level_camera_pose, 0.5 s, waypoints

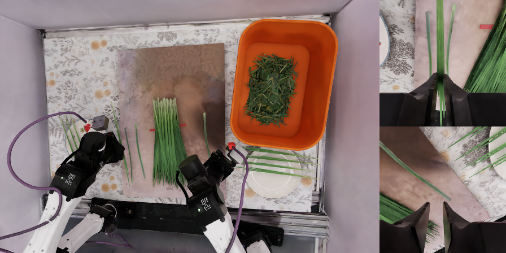R -19 741 -181, 24 91 32, 76 3 -64, 21. L -365 745 -139, -2 95 31, 98 -4 17, 6. Camera 872, -15 99 -8, 99 15 0
R495685205524591532576503436021 L409686215498595531598496517006

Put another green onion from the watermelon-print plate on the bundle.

R537686194541590513509510401022 L448685219499594534598495518005
